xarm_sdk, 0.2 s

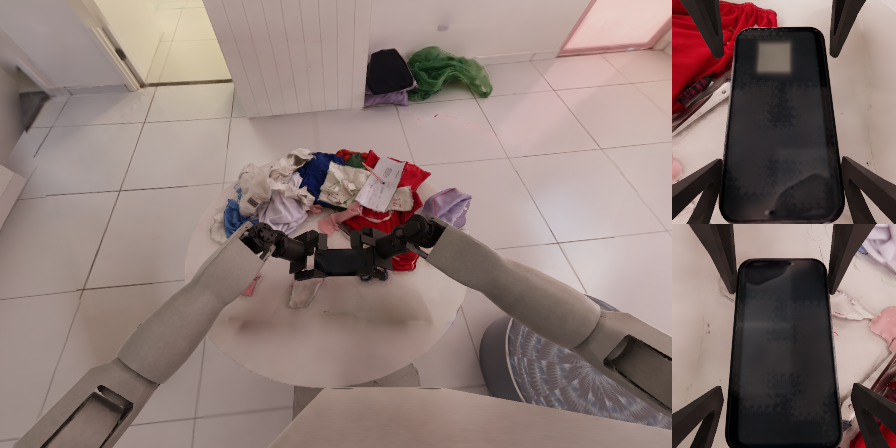R 434 10 130, -1 65 -76, 100 0 -1, 89. L 432 109 118, -2 -70 -71, -100 2 1, 83. Base. Head 0 62. Camera 162 60 845, 47 2 -88, 0 -100 -2
right.set_servo_cartesian([434.3, 10.5, 130.0, -179.5, -40.4, 89.7])
right.set_gripper_position(836)
left.set_servo_cartesian([431.9, 108.9, 117.9, 179.6, -44.6, -90.9])
left.set_gripper_position(786)
base.move(0.0, 0.0, 0.0)
head.move(0.0, 61.9)

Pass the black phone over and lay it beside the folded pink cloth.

right.set_gripper_position(847)
left.set_servo_cartesian([432.5, 108.7, 119.2, 179.6, -44.8, -90.9])
left.set_gripper_position(678)
base.move(-0.2, 0.2, 0.0)
